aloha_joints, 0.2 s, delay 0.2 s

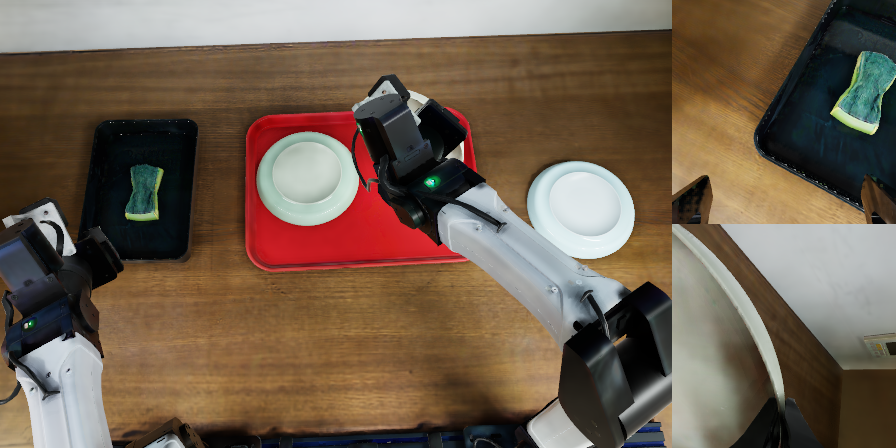R joints 32 99 75 -20 51 -29, 446 -125 226, 80 -42 -43, 18 -52 83, 4. L joints 28 64 41 -22 2 1, 288 398 157, 63 30 -72, 45 -89 2, 71. Camera 24 33 901, 36 -1 -93, -4 -100 -1
[0.495, 1.117, 0.708, -0.381, 0.032, 0.019, 0.77, 0.553, 1.733, 1.313, -0.342, 0.887, -0.507, 0.04]

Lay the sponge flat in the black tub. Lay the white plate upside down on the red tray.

[0.493, 1.101, 0.705, -0.394, 0.009, 0.021, 0.77, 0.562, 1.755, 0.894, 0.636, 0.960, -1.289, 0.00]
